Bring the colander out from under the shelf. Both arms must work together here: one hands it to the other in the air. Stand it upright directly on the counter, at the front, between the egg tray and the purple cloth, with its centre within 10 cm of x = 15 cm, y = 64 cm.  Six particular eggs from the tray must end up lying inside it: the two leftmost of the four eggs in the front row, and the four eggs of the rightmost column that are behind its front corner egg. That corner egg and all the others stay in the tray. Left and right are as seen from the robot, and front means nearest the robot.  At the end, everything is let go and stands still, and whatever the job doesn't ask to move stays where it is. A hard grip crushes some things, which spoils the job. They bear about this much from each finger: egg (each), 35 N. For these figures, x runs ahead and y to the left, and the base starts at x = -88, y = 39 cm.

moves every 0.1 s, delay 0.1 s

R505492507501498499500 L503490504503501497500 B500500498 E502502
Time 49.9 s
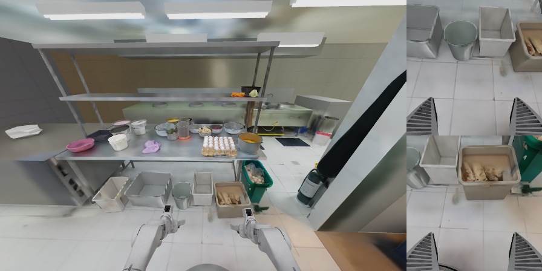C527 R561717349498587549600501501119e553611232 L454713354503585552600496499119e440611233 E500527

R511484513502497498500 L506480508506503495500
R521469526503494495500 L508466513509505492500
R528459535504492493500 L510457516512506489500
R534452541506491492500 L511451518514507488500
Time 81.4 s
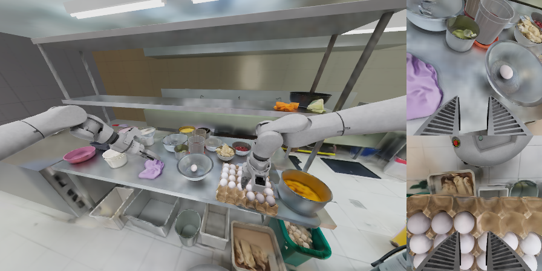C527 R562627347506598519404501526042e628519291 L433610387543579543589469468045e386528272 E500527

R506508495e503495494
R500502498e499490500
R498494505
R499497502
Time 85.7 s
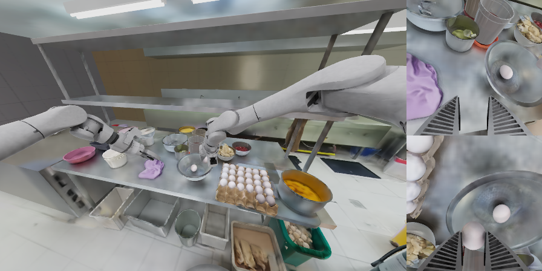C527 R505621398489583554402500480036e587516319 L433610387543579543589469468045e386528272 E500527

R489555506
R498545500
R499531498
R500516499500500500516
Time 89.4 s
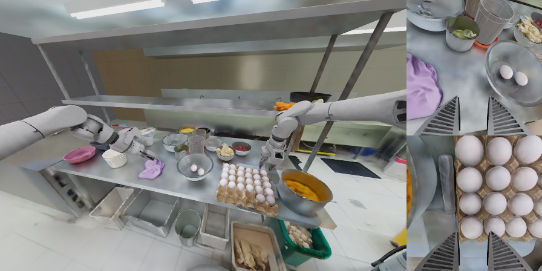C527 R600629385506598519404500527046e623523297 L433610387543579543589469468045e386528272 E500527

hold
hold
hold
hold
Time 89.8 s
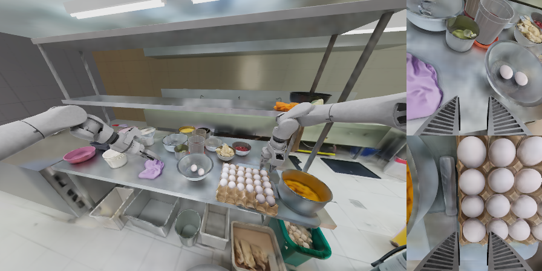C527 R600630384506598518404500527046e623524297 L433610387543579543589469468045e386528272 E500527

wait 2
R500506502
R500513504
R499516504
R499515504
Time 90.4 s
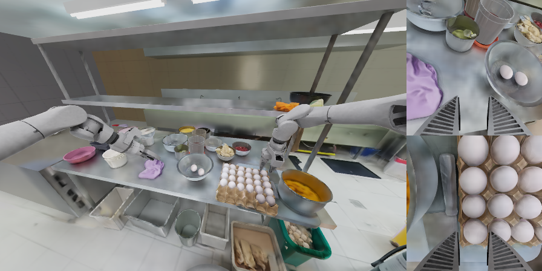C527 R601633385506598518404501527046e623525298 L433610387543579543589469468045e386528272 E500527

R499511503
R499508503
R499504503501500501495
R498501502501500501495
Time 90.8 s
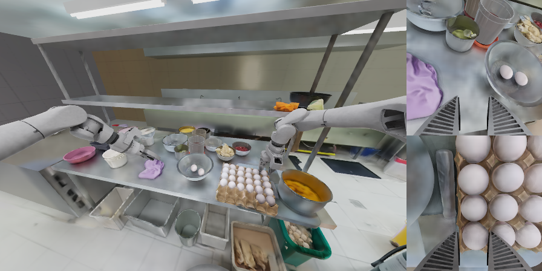C527 R601637386506598518404500527045e622527299 L433610387543579543589469468045e386528272 E500527

R499500501501500500495
R499499501500500500495
R499499501500500500495
R498499501500500500495
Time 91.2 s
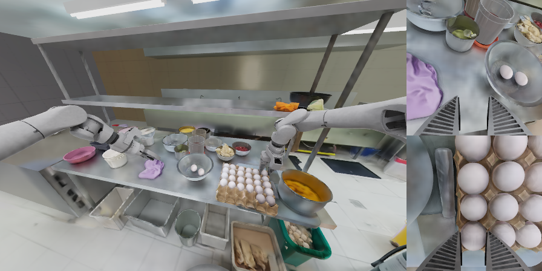C527 R601637386505598519404500527039e622527299 L433610387543579543589469468045e386528272 E500527

R498499500500500500495
R499500500500500500495
R499500500500500500508
hold
